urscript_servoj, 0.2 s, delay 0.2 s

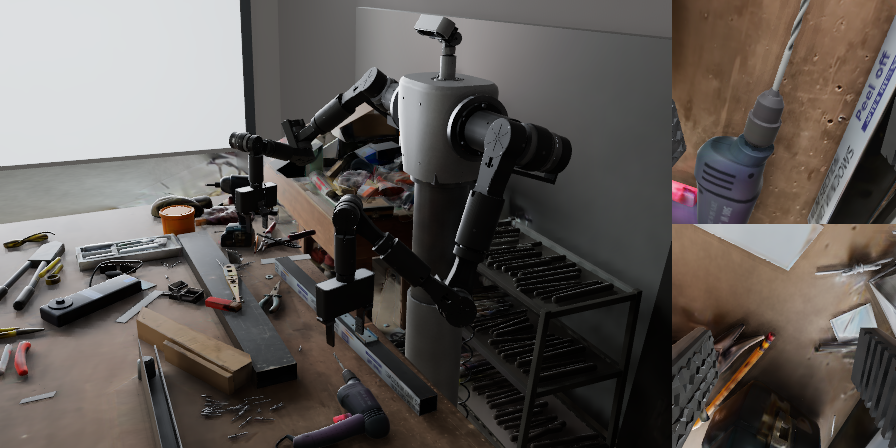R joints -53 50 57 -103 53 110 -76, 469 -395 112, 2 -1 -100, 93 37 2, 56. L joints -108 -86 112 -116 -14 131 42, 455 400 123, -1 0 -100, -95 -33 1, 80. Camera 944 1678 893, -32 -88 -34, -94 34 0
servoj([-0.9266, 0.8708, 0.9895, -1.7945, 0.9217, 1.9145, -1.3271]) # right
rq_move(75) # right
servoj([-1.8877, -1.5012, 1.9542, -2.0259, -0.2397, 2.2853, 0.7339]) # left
rq_move(1) # left

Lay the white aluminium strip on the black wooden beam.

servoj([-0.7691, 0.8329, 0.6544, -1.8426, 1.0314, 1.7545, -1.7230]) # right
rq_move(74) # right
